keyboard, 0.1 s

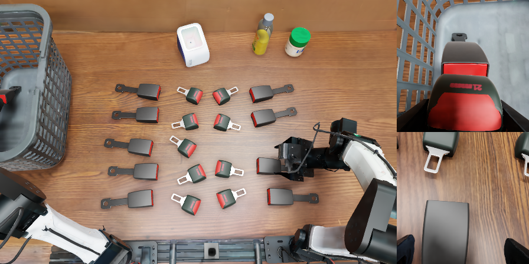R 249 821 220, -68 71 16, 6 -16 98, 72. L -565 716 343, -11 78 62, 99 10 6, 51. Camera 888, 1 94 35, 100 -1 0

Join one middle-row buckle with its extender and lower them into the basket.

L> f3 s3 k1 x21
